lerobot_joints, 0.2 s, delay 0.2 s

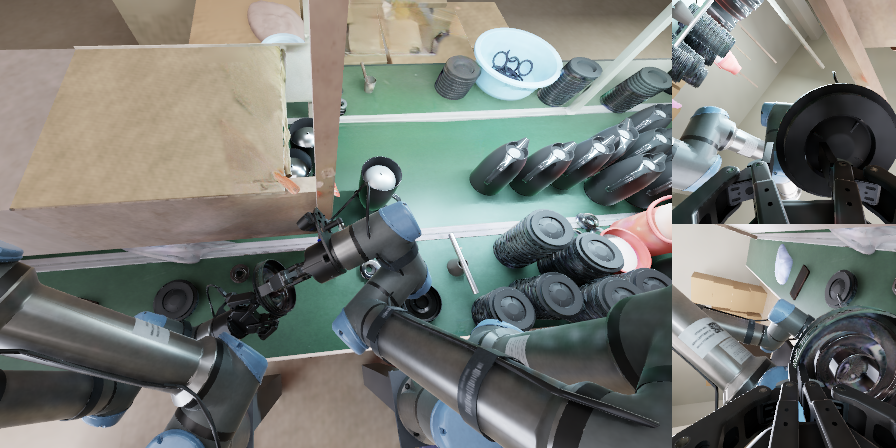R joints -49 -96 -141 9 143 36, 276 100 328, -23 87 -43, 31 -36 -88, 3. L joints -30 -135 -147 -112 51 67, 257 92 231, 23 -87 44, 61 48 63, 46. Camera 162 -2 896, 40 -9 -91, -10 -99 5
{"right_j1.pos": -48.8, "right_j2.pos": -95.5, "right_j3.pos": -140.7, "right_j4.pos": 9.3, "right_j5.pos": 143.5, "right_j6.pos": 36.4, "right_grip.pos": 4, "left_j1.pos": -30.4, "left_j2.pos": -135.1, "left_j3.pos": -147.1, "left_j4.pos": -112.4, "left_j5.pos": 50.5, "left_j6.pos": 67.4, "left_grip.pos": 52}

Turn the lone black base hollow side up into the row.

{"right_j1.pos": -50.0, "right_j2.pos": -94.1, "right_j3.pos": -140.6, "right_j4.pos": 6.6, "right_j5.pos": 144.3, "right_j6.pos": 35.0, "right_grip.pos": 0, "left_j1.pos": -30.6, "left_j2.pos": -135.3, "left_j3.pos": -146.8, "left_j4.pos": -112.4, "left_j5.pos": 50.5, "left_j6.pos": 67.9, "left_grip.pos": 82}
